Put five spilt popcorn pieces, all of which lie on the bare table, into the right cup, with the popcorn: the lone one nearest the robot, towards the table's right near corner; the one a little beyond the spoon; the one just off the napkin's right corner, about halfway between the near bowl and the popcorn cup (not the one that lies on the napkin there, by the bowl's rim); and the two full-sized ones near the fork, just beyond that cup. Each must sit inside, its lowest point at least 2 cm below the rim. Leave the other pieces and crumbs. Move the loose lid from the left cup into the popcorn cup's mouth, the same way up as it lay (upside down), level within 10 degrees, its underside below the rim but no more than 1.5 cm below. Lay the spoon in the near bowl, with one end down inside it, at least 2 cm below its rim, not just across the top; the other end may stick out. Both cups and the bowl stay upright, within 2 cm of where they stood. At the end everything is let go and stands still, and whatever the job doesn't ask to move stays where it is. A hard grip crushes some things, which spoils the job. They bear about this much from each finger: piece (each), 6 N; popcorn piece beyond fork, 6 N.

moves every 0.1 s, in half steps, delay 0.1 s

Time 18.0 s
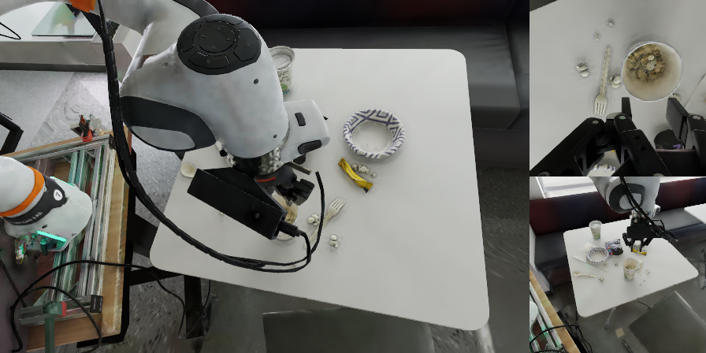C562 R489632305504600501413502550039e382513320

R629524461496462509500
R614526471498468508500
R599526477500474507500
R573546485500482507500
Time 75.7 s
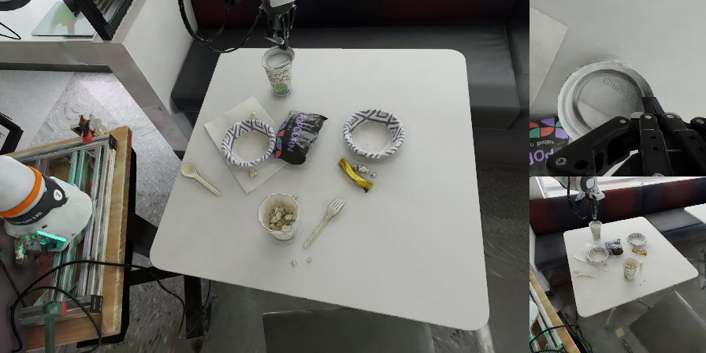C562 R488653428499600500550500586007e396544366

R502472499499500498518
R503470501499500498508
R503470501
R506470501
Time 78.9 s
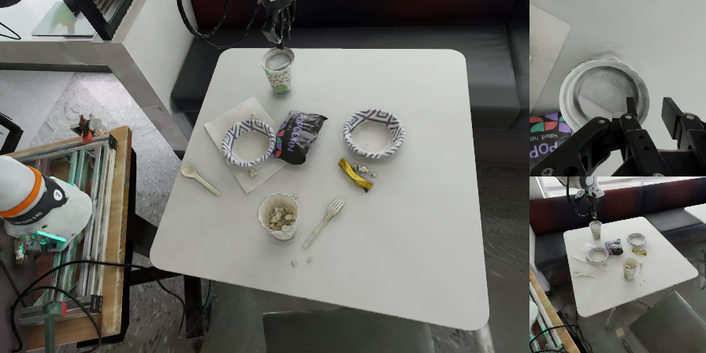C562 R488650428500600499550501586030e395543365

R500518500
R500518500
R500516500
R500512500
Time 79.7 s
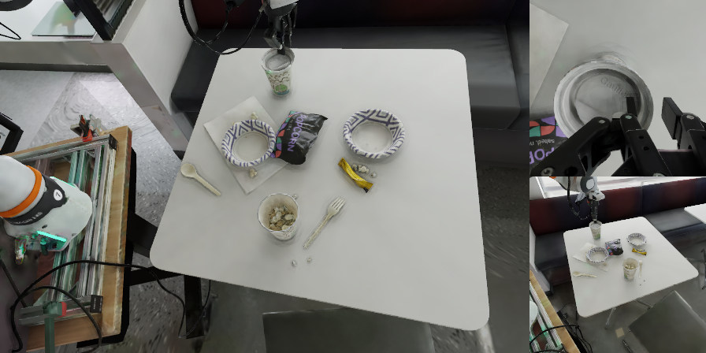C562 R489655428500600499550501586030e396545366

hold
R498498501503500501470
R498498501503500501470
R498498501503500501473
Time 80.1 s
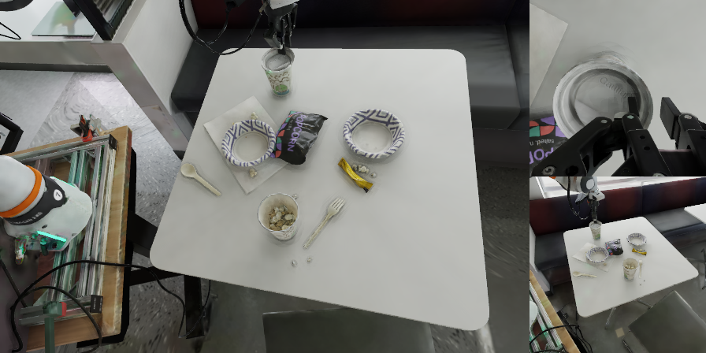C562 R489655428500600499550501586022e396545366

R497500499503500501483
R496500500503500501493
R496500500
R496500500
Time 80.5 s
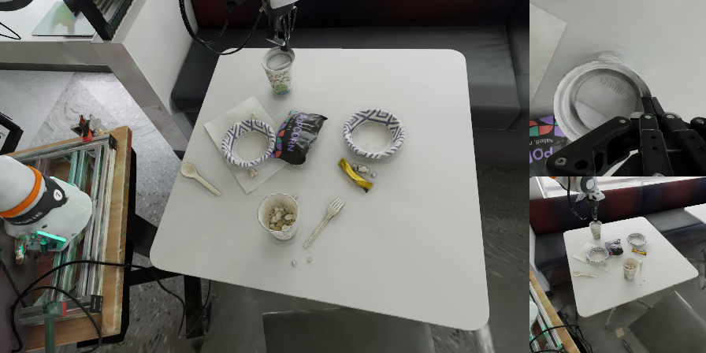C562 R489655428501600499550500586003e396545366

R496500500
R496500500
R496500500
R496500500
R496500500
R496500500
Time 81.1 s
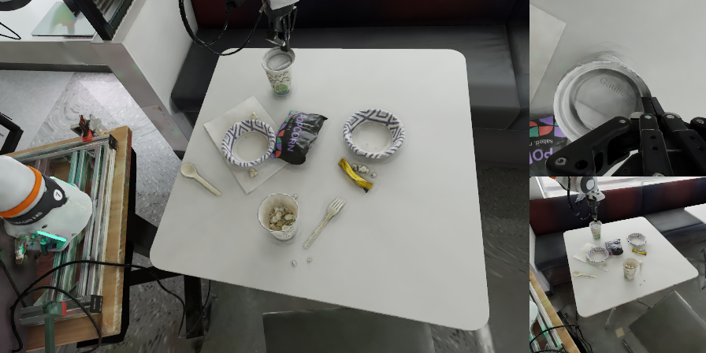C562 R489654428501600500551500586003e396544366

R496500500
R496500500
hold
hold
hold
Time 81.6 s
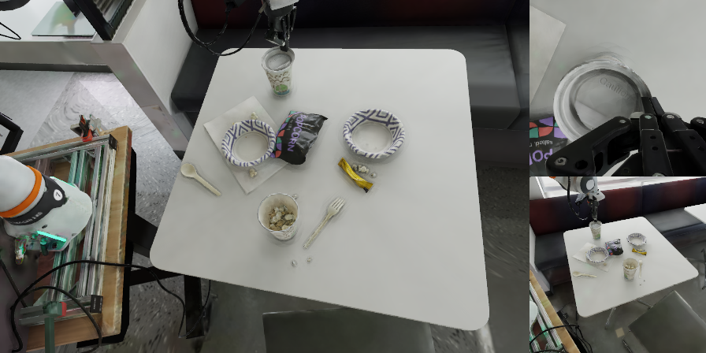C562 R489654428501600500551499586003e396544365

hold
R497488499
R499478498
R499462498
R501446497
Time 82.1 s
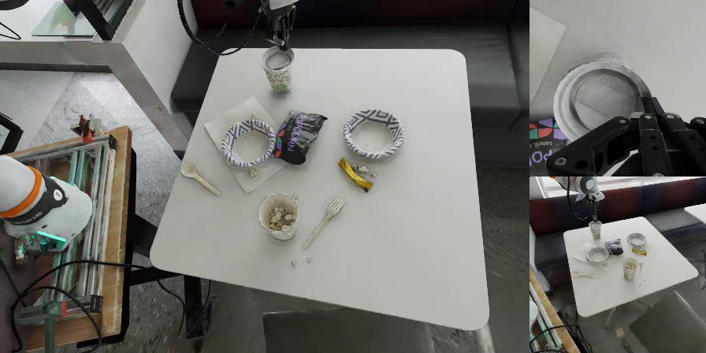C562 R488654428500600501550499586003e395544365

R501444494
R499450491
R499464491
R501478490
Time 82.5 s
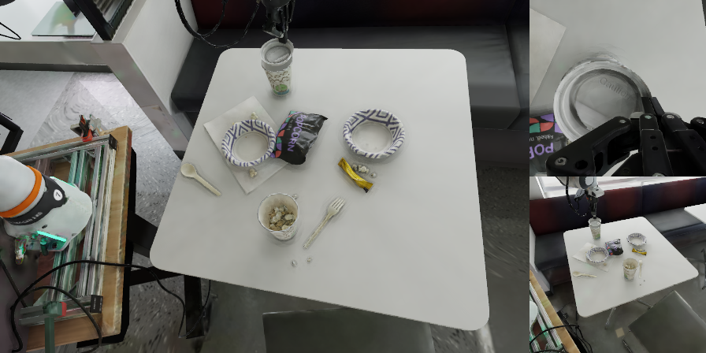C562 R488648429501600502550498586003e394541364

R500488488
R500492488
R501490490
R504488491
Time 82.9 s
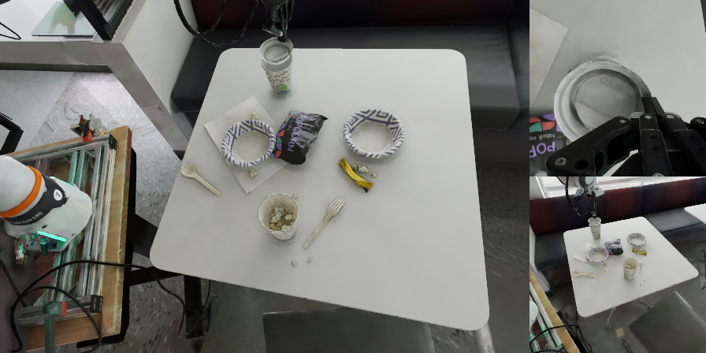C562 R488647429500600502550498586003e394541364

R504488491
R505490492
R506492494
R507498496
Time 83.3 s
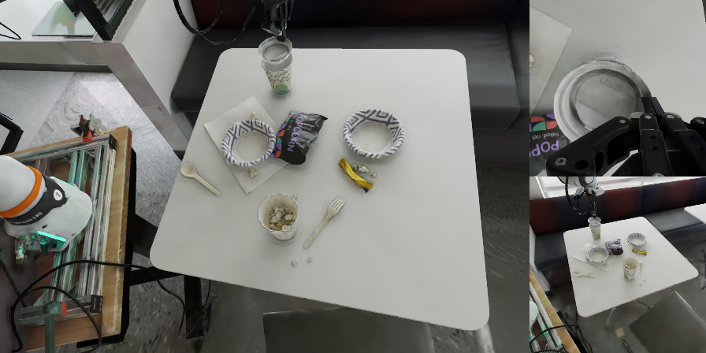C562 R488646428499600502551499586003e394540364

R506500498
R506502501
R504502502
R502504503
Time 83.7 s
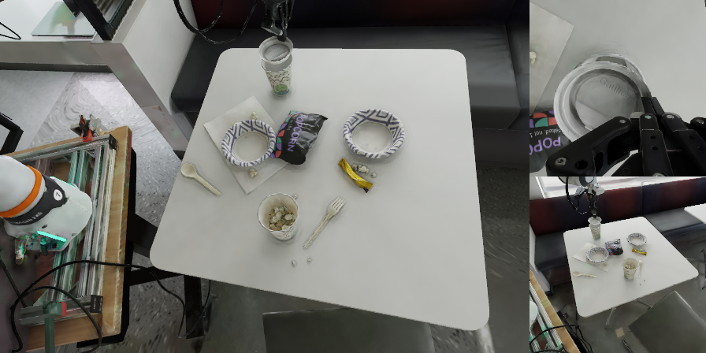C562 R488645427500600501550500586003e394540364

R502504503
R502504503
R504504502
R504504502
R503504501
R503504501
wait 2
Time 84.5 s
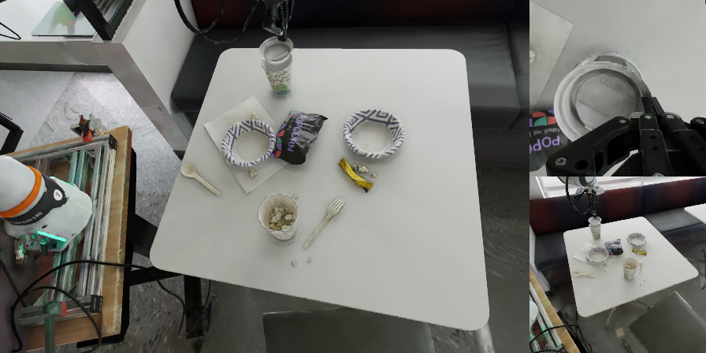C562 R488646428500600500550500587003e394540364

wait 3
R500500488
R498500475
R497498447500504500497
R495498421
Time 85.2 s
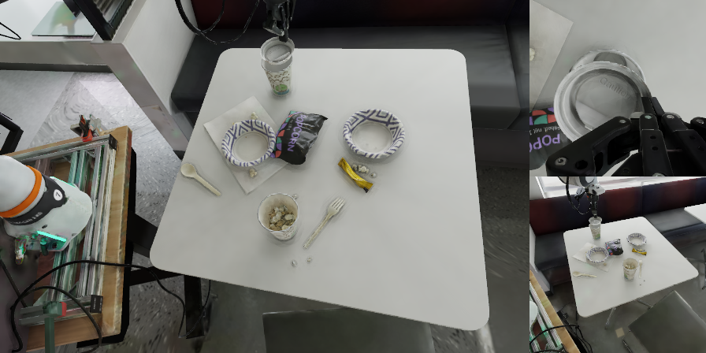C562 R489646427500600500550500586003e394541364

R491494418
R488488410503502501497
R485484405
R484484399506498498497
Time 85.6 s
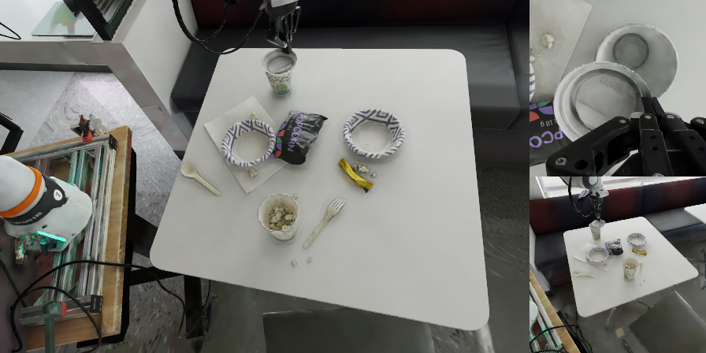C562 R491647415500600497554503584003e394537361

R482486419506496498497
R478488417506496498497
R477488415506496498497
R478488405506496498497
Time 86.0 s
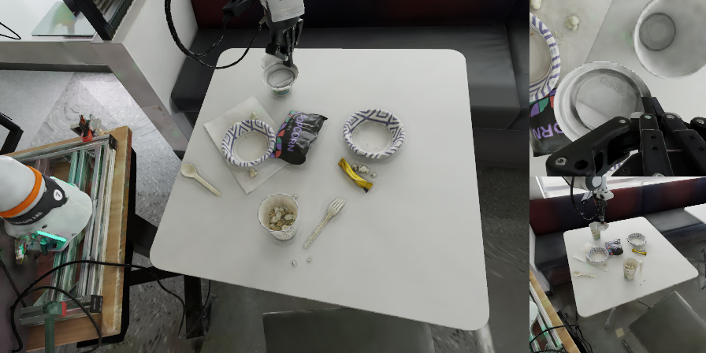C562 R491646403499600497556503583003e393532356

R479488421506496498497
R479486418506496498497
R480486416506496498497
R480488409506496498497
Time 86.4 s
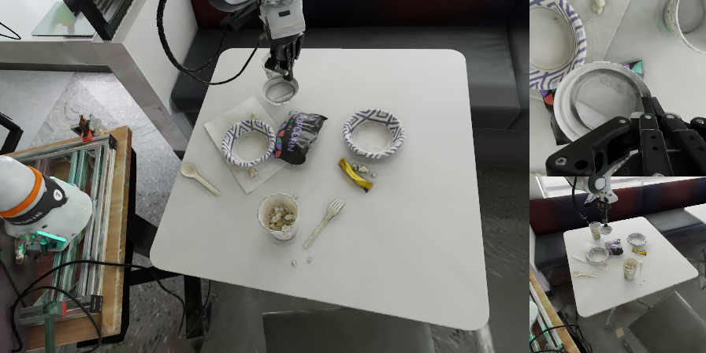C562 R491646391499600497557503582003e392528352

R481488425506496498497
R481488422507496496497
R480488420507496496497
R481488410507498496497
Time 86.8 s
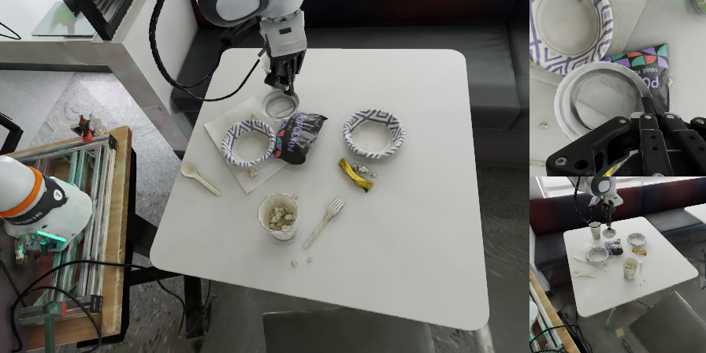C562 R491645378498600497558503581003e391525347

R480488427505496497497
R481488425505496497497
R481488422505496497497
R481488410507496496497
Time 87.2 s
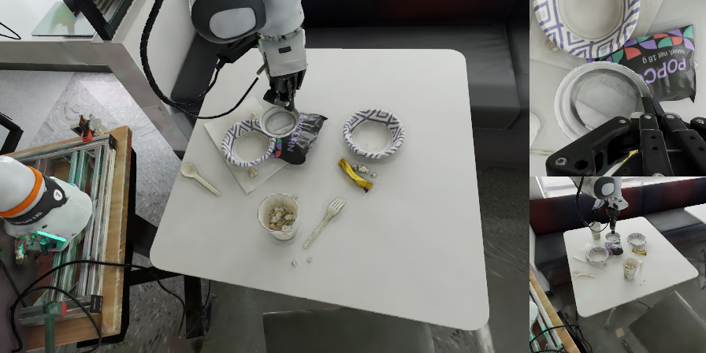C562 R491645366498600497560503580003e390523343

R482490426507496496497
R482488424507496496497
R482488424507496496497
R482488415507498496497
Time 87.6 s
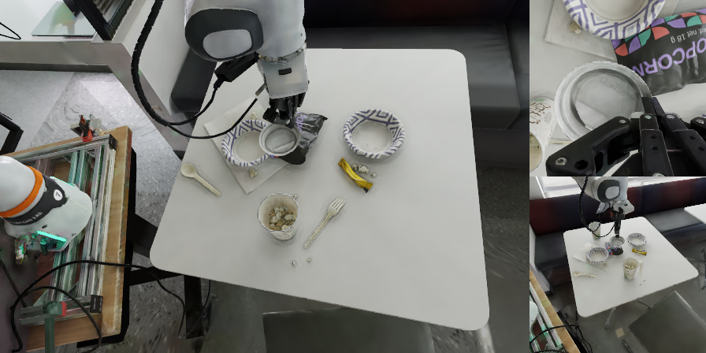C562 R491644354498600497561503579003e389521339

R482490431507496496497
R481490429507496496497
R483490428507496496497
R484490418507498496497
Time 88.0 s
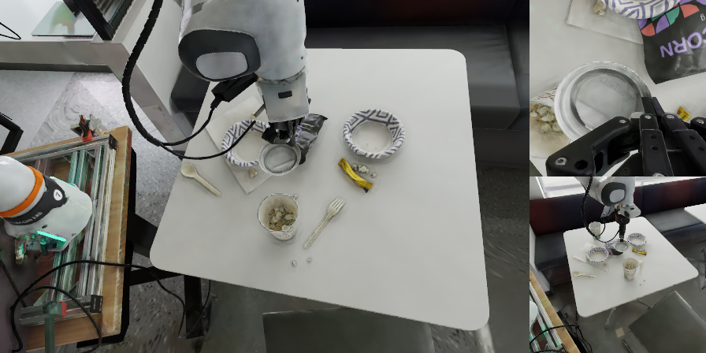C562 R491644342498600497562503579003e389519335

R484490434507498496497
R485490431507498496497
R485490431507498496497
R484490434507496496497
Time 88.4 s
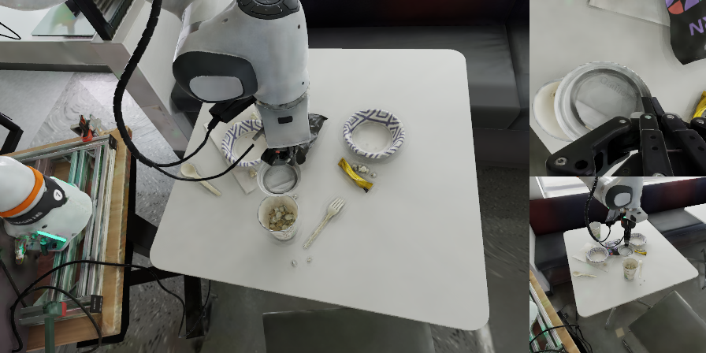C562 R491643329497600497563504577003e389519332

R485498436507496496497
R485504446508496495497
R485510457508496495497
R487508475507496493497
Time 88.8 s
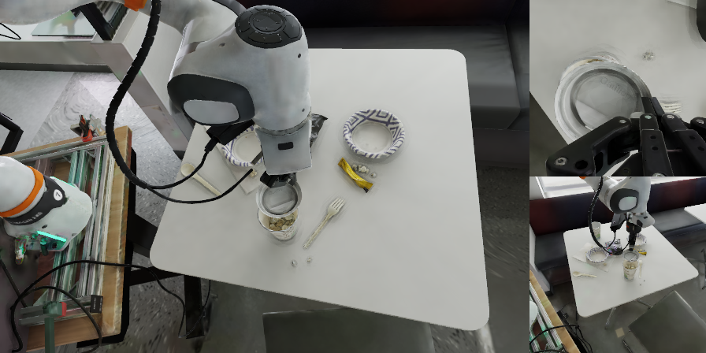C562 R491643319497600497564504577003e389518329

R491514489507496493497
R493520500506496494497
R492524503506496494497
R494526502506496494497
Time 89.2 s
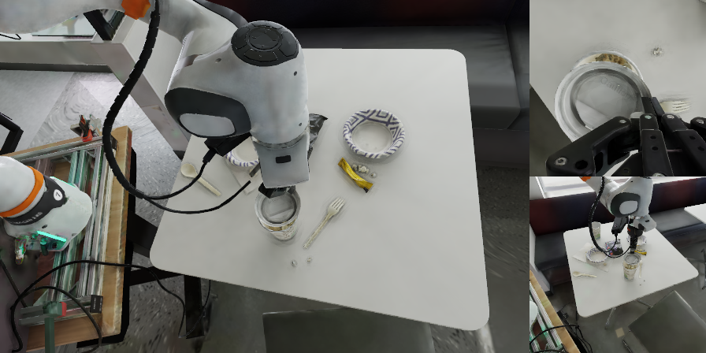C562 R490645315497600497564504577003e390518328

R496526500507496496497
R497522502507496496497
R499520503506496494497
R500522504506496494497
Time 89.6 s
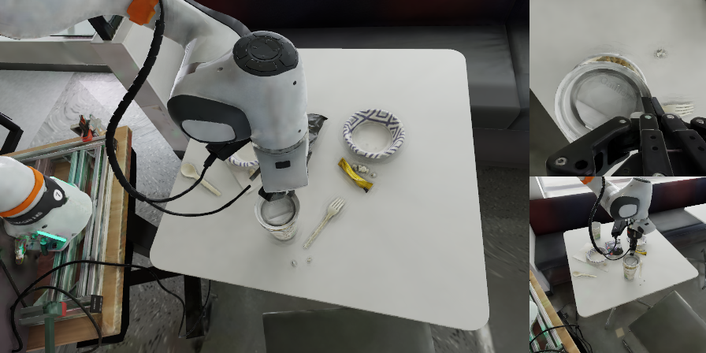C562 R489648315497600497564504576003e391519329

R500518504506496494497
R499514506507494496497
R498510504507494496497
R499506506507496493497
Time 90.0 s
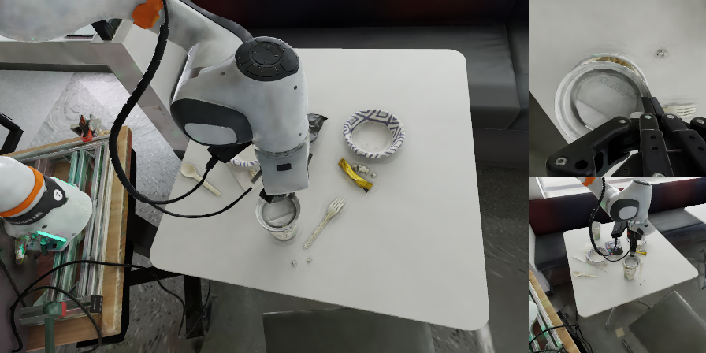C562 R489650315497600497564504577003e392520329

R500504504507496493497
R499504506507496493497
R495504503505496497497
R494500502
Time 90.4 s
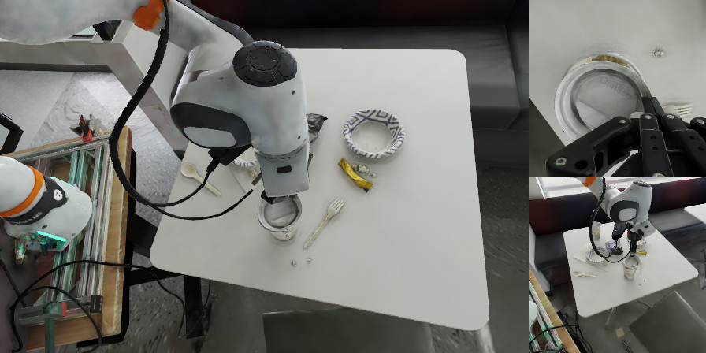C562 R490650315499600499563502577003e392520329

R495496503
R496494505
R496494505
R497494502
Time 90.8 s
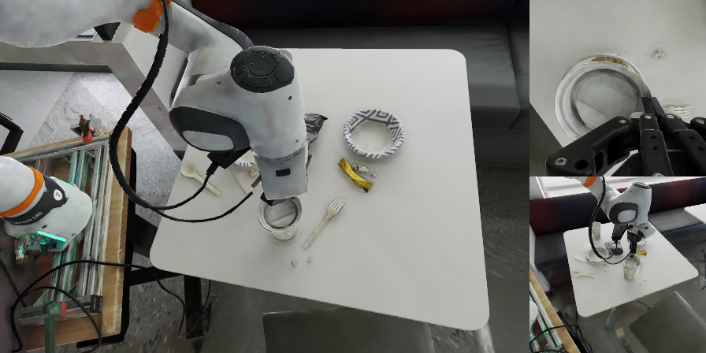C562 R490651315499600500563501578003e392520328

R497494499
hold
hold
hold
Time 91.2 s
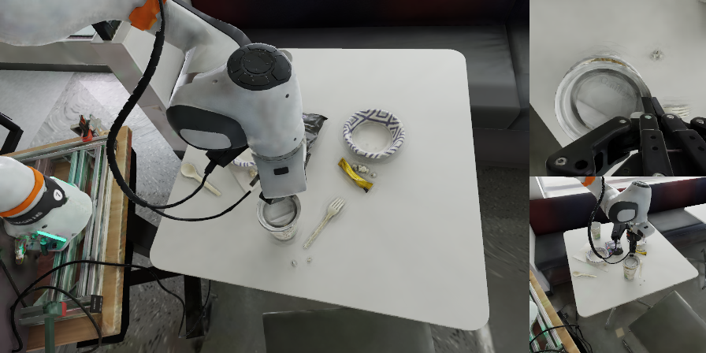C562 R490650316500600500563500578003e391519328

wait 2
R502504499
R503508498
R503514498
R503520498
R504518500
R504522500
R507522500
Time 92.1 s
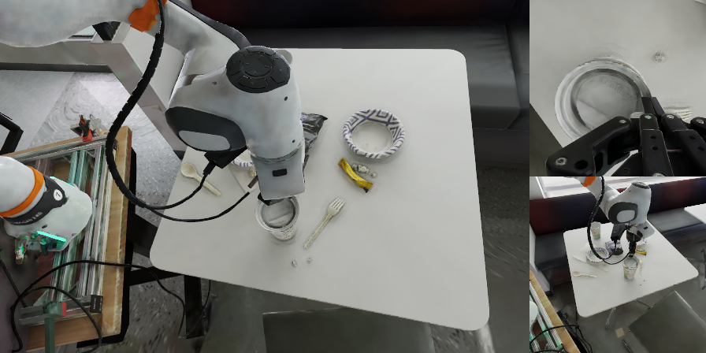C562 R489651315499600500563500578003e391519328

R507522500
R509518499
R509516499
R511514498
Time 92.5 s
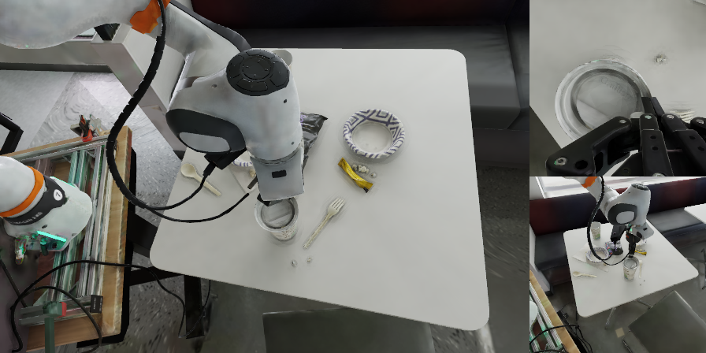C562 R488652316499600500563500578003e392520328

R511514498
R509512499
R509508499
R507504500
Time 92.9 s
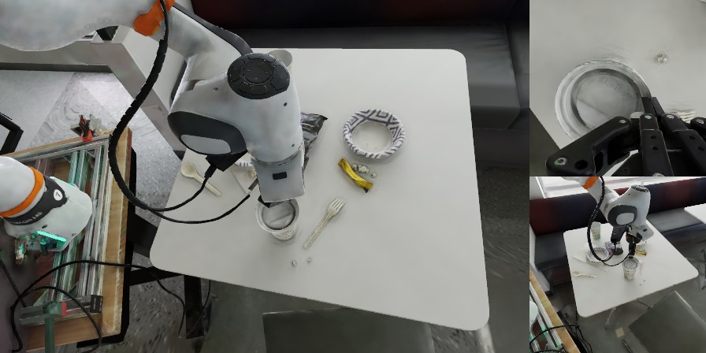C562 R489653315500600500563500578003e392520328

R506500501
R504500502
hold
hold
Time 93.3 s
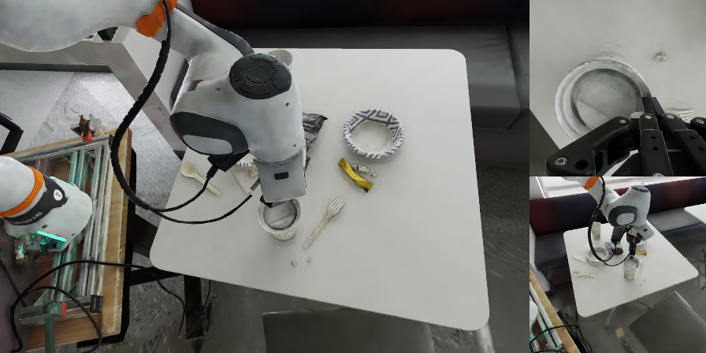C562 R489653315500600500563500578003e393521328

hold
hold
hold
R498500501500500500514
R498500501500500500512
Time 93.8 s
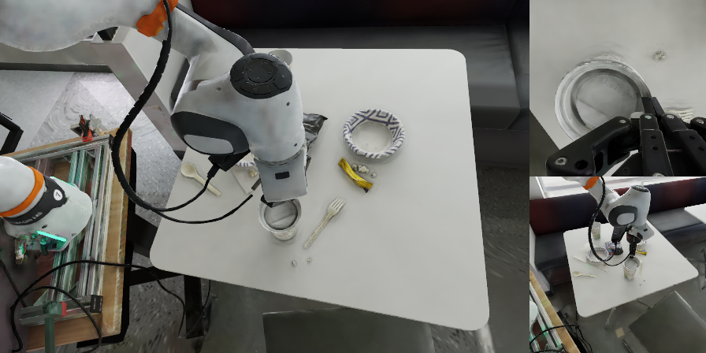C562 R490653315500600500563500578003e393521328

R498500501500500500510
hold
R501496497
R501494497
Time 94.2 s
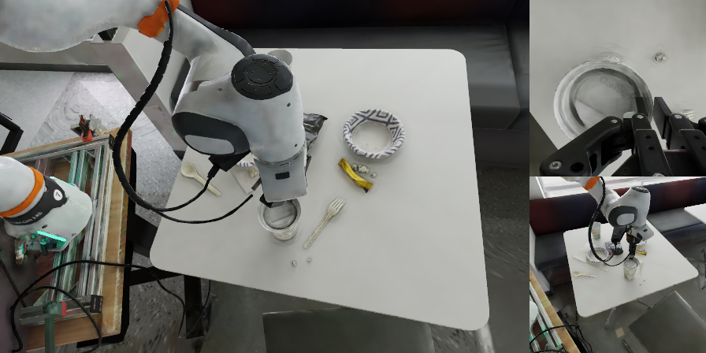C562 R489654316500600500562500578014e393521328

R499480498
R497468499
R480458506500500500518
R461452513501500502518
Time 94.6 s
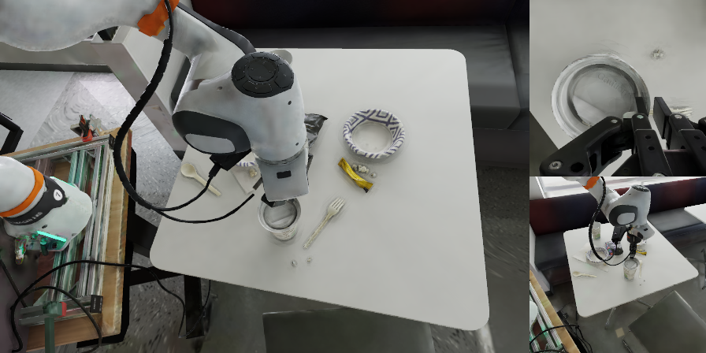C562 R491653316501600500562500578015e393521328

R420474527499500503515
R382500541499500503506
R347526554
R331540562
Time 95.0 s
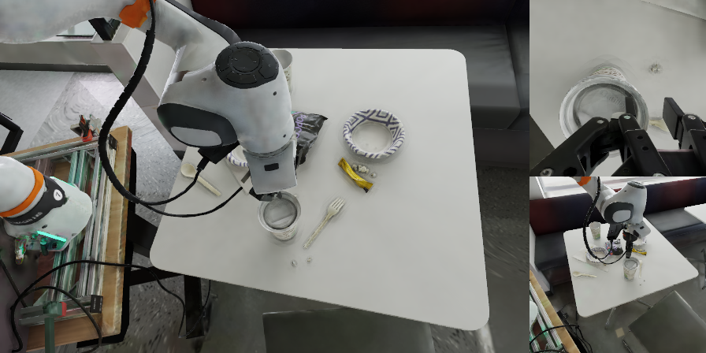C562 R483651320499600502562499579032e388517328

R321544566
R312550566
R315554563
R323548564
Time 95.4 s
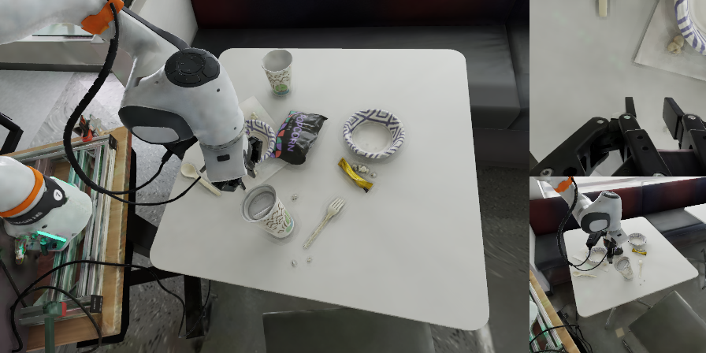C562 R461660330498600501562500579032e379512328

R340540561
R352532558
R373528550
R390528543
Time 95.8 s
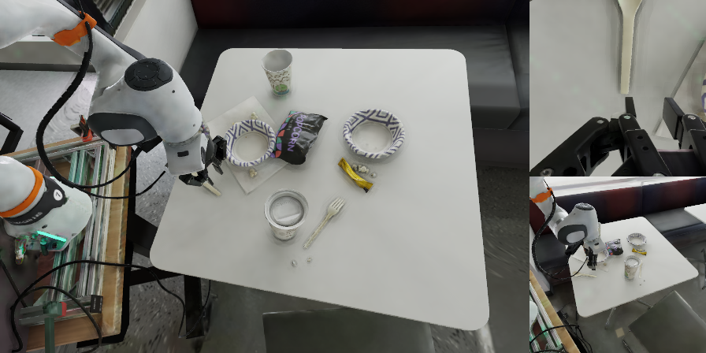C562 R439669338498600500561502579032e375511330

R417530533501504494500
R439532524501506497500
R461528513
R479526504
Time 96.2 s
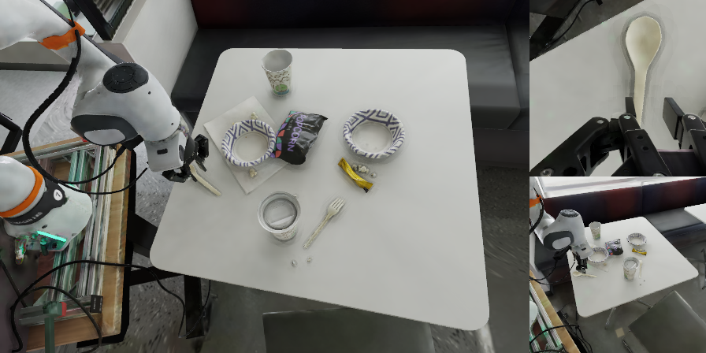C562 R427674344499600500562501578032e374511332

R491518496
R495510492
R497504492
R498500494
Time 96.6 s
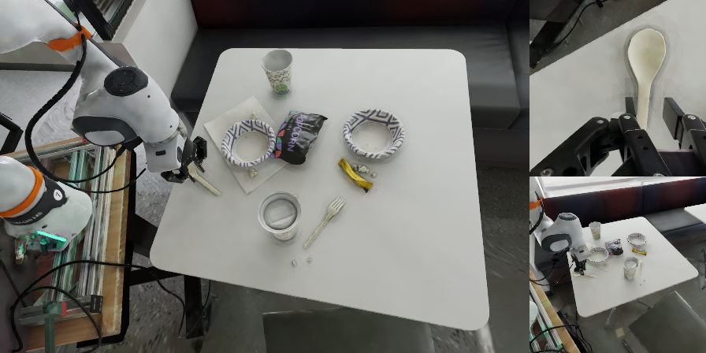C562 R425676345498600500563501577032e377512334

R500498496
R500498496
R498498497
R496500498
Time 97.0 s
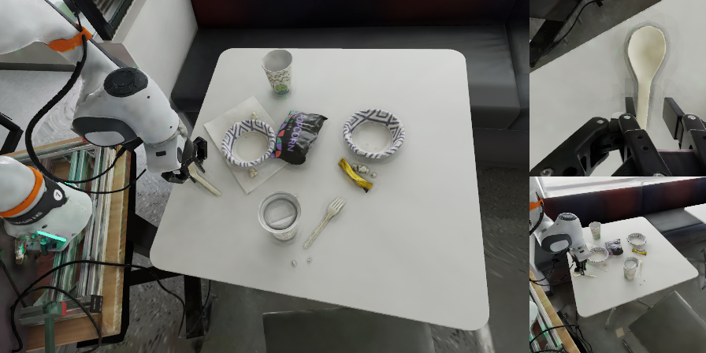C562 R426676344499600500563501577032e377512334

R495500496
R496500498
hold
hold
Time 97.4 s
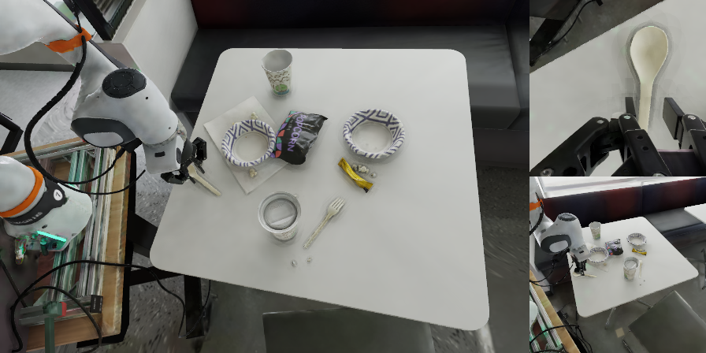C562 R425677344499600500563501578032e377512334

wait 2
R499508503
R499518503502498499500
R501530502
R500538500
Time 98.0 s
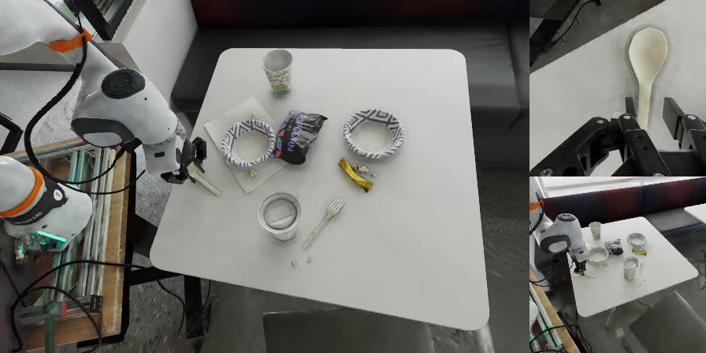C562 R425677344500600501563500578032e378513334

R502536499
R506532501
R509522504
R510514505
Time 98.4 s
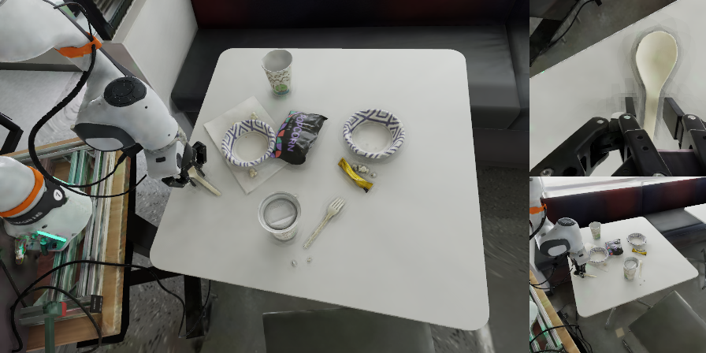C562 R424681344500600500562500578032e382515335

R510510505
R508506505
R508506505500498500468
R507504503500498500468
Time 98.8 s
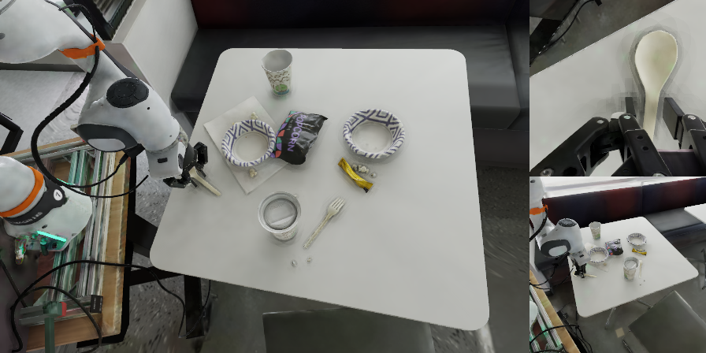C562 R425682344500600500562500578031e383516335

R507504503500500500471
R506504501500500500481
R503504501500500500488
R500504500498500501488
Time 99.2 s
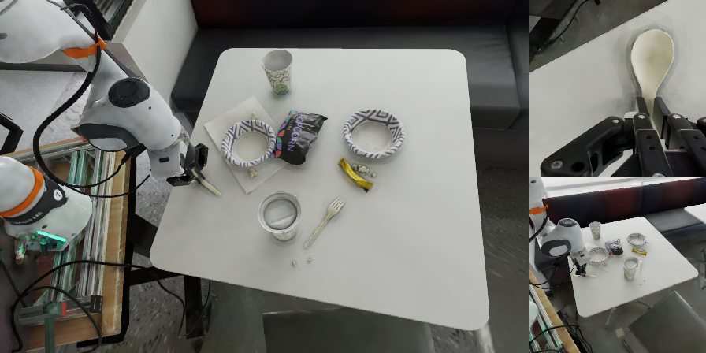C562 R425682344500600501562499578012e384516335

R503494501498500501488
R504484502497502499490
R510454505496504498490
R514426510496508498490
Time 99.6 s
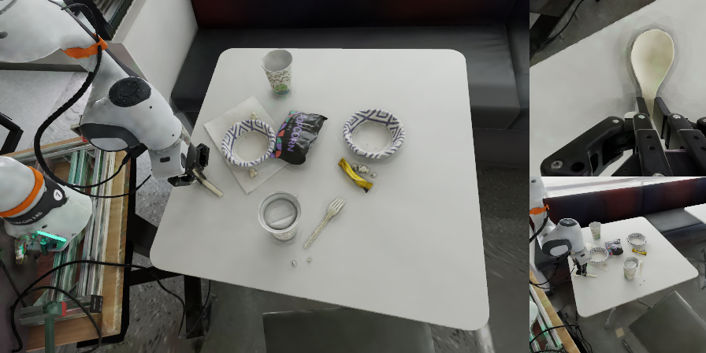C562 R427682343501600499562500579012e382516336

R522404524497514495490
R525390536498518494490
R533410545497526492490
R540438545495532492490
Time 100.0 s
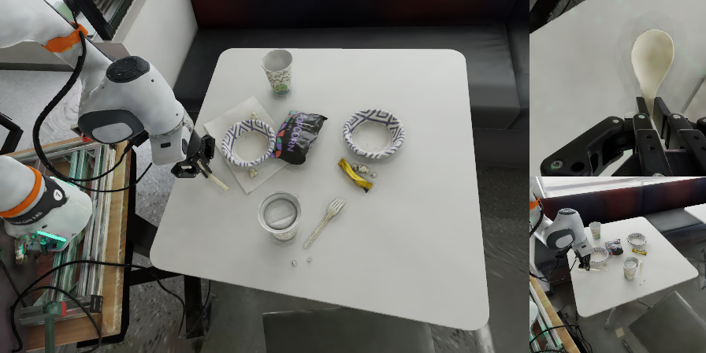C562 R435671344506600494565500576012e374512337

R551466543489536490490
R562484539485538491490
R570494536480538491490
R577500532476538489490
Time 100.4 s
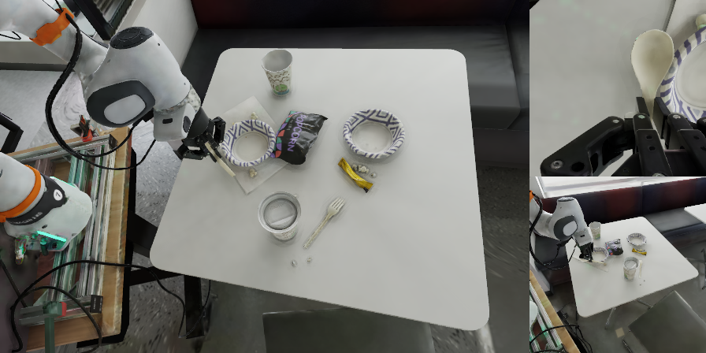C562 R443665351511599491576498564012e370511338

R579502528475536490490
R578504526475534490490
R570504522476530492490
R564506519479528492490
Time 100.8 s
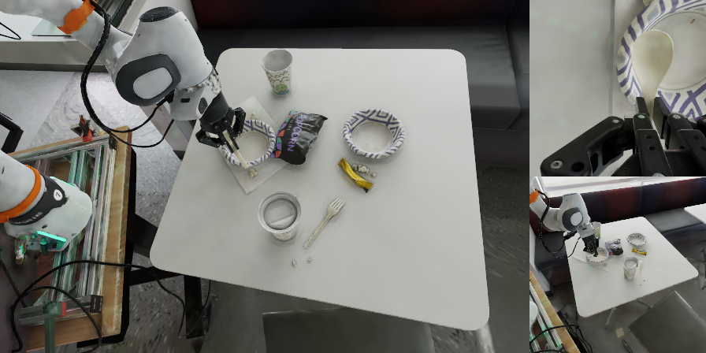C562 R455666356513597480586499552012e373516349

R548516512481524493490
R531526509487520494490
R518526505491516496490
R505526504493512500490
